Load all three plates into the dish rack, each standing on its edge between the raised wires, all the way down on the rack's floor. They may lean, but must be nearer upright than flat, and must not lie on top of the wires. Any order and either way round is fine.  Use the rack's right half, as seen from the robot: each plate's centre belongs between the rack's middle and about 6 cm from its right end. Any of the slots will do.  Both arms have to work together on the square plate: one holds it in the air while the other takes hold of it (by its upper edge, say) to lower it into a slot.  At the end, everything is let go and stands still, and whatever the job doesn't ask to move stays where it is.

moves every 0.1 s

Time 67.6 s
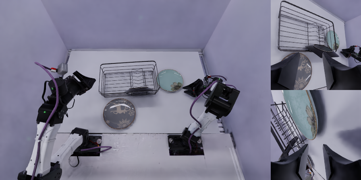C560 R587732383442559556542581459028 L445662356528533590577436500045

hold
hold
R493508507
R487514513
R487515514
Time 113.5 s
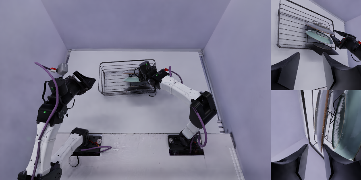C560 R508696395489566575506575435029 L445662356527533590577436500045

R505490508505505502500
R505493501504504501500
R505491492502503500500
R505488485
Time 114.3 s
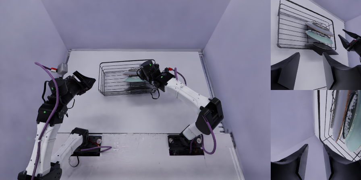C560 R511682390490557581502582442029 L445662356527533590577436500045

R528482454496493486500
R527486458496493486500
R523495465495494487500
R518504471494494487500
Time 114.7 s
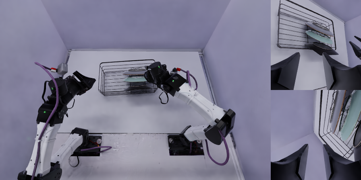C560 R518672380490556582508583445029 L445662356527533590577436500045

R512510476493495488500
R510509479494496490500
R508508481494497492500
R508506483495497494500
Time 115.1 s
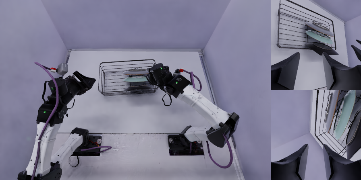C560 R521672377491558581512581443029 L445662356527533590577436500045

R508506484495497495500
R507505484495498495500
R507507485495498495500
R506509485495498495500
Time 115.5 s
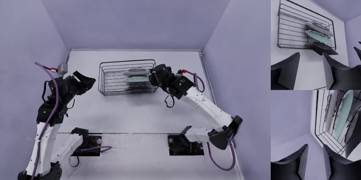C560 R523670374491558581512582443029 L445662356527533590577436500045

R504509488495498495500
R502510489495498495500
R501512491495498495500
R500513492495498495500
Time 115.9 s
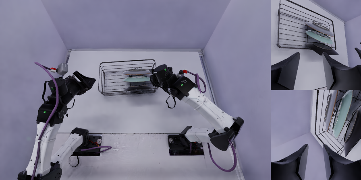C560 R524669373491558581512582444029 L445662356527533590577436500045

R500513493495498495500
R500512493495498495500
R500512493495498495500
R499509495496498496500
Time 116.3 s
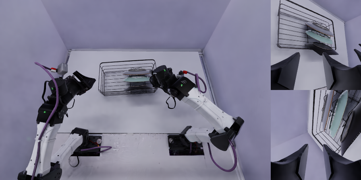C560 R525671371491560579515580441029 L445662356527533590577436500045

R499506498497499498500
R498503500
R498501501
R498499501
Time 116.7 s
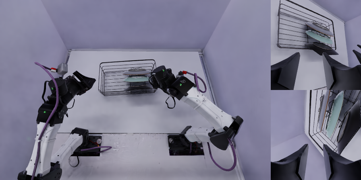C560 R525673371492562578517578440029 L445662356527533590577436500045

R498498501
R498499500
R499500500
R499500500
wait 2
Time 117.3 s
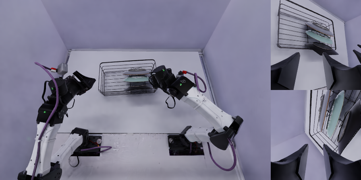C560 R524672371492562578516578440029 L445662356527533590577436500045

hold
hold
hold
hold
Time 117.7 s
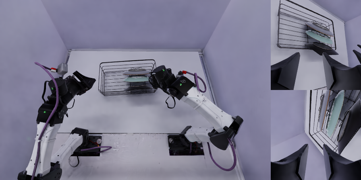C560 R524672371492562578516578440029 L445662356527533590577436500045

hold
hold
hold
hold
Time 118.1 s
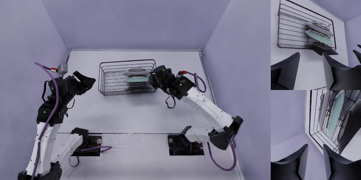C560 R524672371491562578516578440029 L445662356527533590577436500045

hold
hold
hold
hold
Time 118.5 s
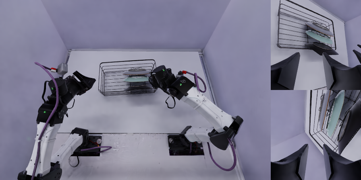C560 R524672371491562578516578440029 L445662356527533590577436500045

done
